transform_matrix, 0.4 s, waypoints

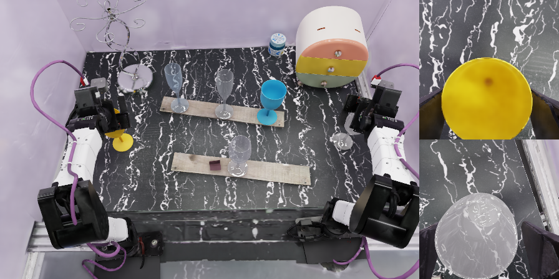R 288 -436 127, 63 -29 -72, -41 -91 0, 90. L 364 347 137, 69 8 -72, 11 -99 0, 90. Camera -174 47 962, 47 -1 -88, -8 -100 -3
right matrix: 0.661 -0.411 0.627 0.288 -0.295 -0.912 -0.287 -0.436 0.690 0.005 -0.724 0.127; gripper: 0.090
left matrix: 0.718 0.115 0.686 0.364 0.083 -0.993 0.079 0.347 0.691 0.000 -0.723 0.137; gripper: 0.090

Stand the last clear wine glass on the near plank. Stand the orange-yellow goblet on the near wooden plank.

right matrix: 0.655 -0.410 0.635 0.294 -0.291 -0.912 -0.289 -0.438 0.697 0.004 -0.717 0.127; gripper: 0.091
left matrix: 0.721 0.113 0.684 0.363 0.081 -0.994 0.079 0.348 0.688 -0.002 -0.725 0.134; gripper: 0.091
